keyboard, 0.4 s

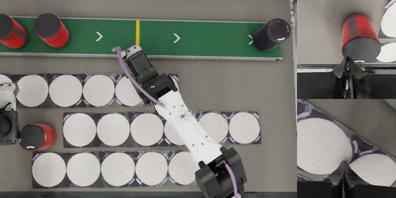R 16 860 127, -18 94 29, 86 1 51, 0. L -348 748 -31, 0 100 9, 100 0 1, 5. Camera 878, 3 99 10, 100 -3 0

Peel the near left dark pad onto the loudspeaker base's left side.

L> a3 f8 w2 i1 x5
